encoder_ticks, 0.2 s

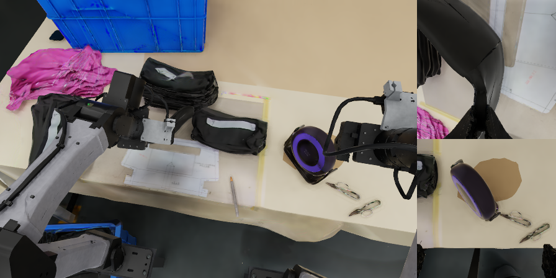R joints -14 78 99 -85 -5 -12, 275 -280 298, 44 -1 -90, -2 -100 0, 94. L joints -7 79 62 -49 -4 81, 317 206 137, 40 3 -92, -91 -4 -40, 9. Camera 23 -20 752, 43 7 -90, 16 -99 0
1886,2936,3174,1078,1989,1909,94,1973,2945,2749,1490,1999,2970,9

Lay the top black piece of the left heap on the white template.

1886,2936,3174,1078,1989,1909,94,1911,2840,2644,1503,1935,2852,0
